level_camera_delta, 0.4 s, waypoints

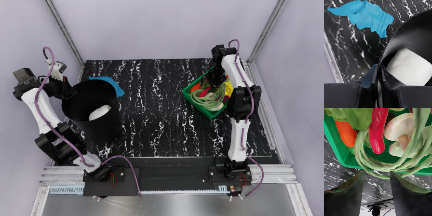R 228 806 611, -8 99 10, 66 13 -74, 43. L -423 680 510, 38 57 73, 91 -10 -40, 6. Camera 936, -2 86 52, 100 2 0

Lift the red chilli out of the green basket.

R497522503500503500501 L499498500501500499540
